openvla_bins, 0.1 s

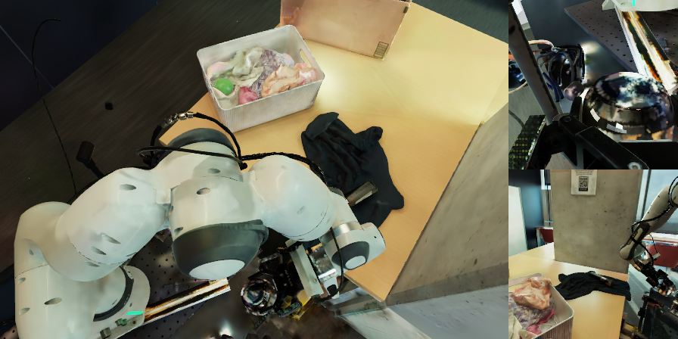R 2 325 840, -86 48 17, -33 -78 53, 83. Camera 1013, 0 -45 -90

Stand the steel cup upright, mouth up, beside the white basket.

128 115 130 125 148 122 125
